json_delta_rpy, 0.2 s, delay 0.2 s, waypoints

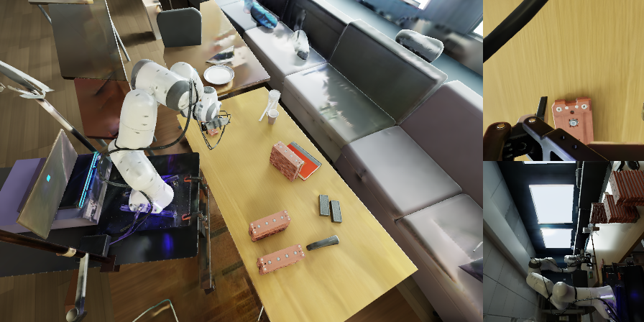R 293 441 100, -2 4 -100, -95 -31 0, 89. Camera 379 -481 1173, 6 53 -84, 100 -10 1

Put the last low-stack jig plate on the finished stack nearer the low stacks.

{"arm": {"position": {"x": -18.7, "y": 70.8, "z": -22.6}, "rotation": {"roll": -2.2, "pitch": -0.8, "yaw": 1.2}}}
